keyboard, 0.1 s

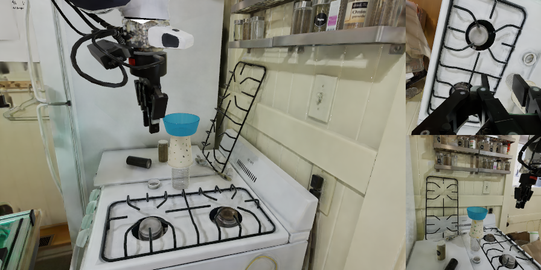R -111 160 512, -2 99 14, -52 -12 84, 34. Camera 478, 1 33 94, 100 -4 0

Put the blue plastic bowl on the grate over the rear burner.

> d3 w7 j1
